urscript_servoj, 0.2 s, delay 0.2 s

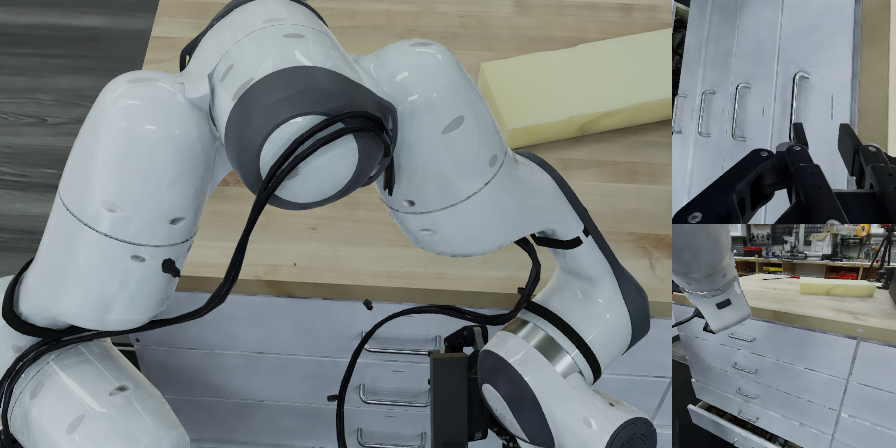R joints -7 30 -35 -133 66 108 -54, 386 -144 177, 22 72 -66, 55 46 69, 29. Camera -206 -460 1298, 48 39 -79, 63 -78 0
servoj([-0.1178, 0.5298, -0.6188, -2.3278, 1.1600, 1.8786, -0.9431])
rq_move(170)

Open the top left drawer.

servoj([-0.1732, 0.7288, -0.4752, -2.2364, 1.3525, 1.8735, -1.0085])
rq_move(174)
